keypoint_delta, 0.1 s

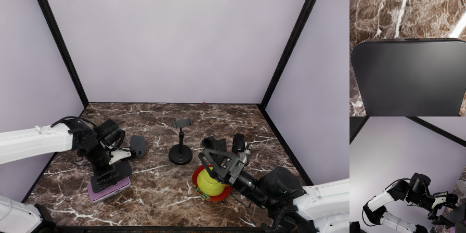R 90 392 289, -81 -29 51, 1 86 50, 94. L -233 578 333, 9 99 6, 50 1 -87, 71. Camera 660, 1 65 76, 100 -1 0

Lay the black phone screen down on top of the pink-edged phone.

R500500500500496498500504502 L492523495461501521503503450
